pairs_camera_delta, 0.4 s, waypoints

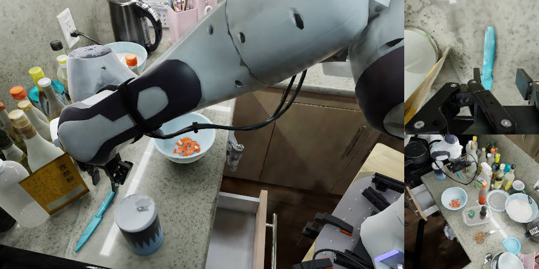R -238 121 674, -15 75 64, 95 29 -13, 48. Camera 666, 0 -67 -74

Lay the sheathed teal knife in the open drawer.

position x=-11 y=+51 z=+47 rotation rx=-0.2 ry=+0.0 rz=+0.1 grip=-1
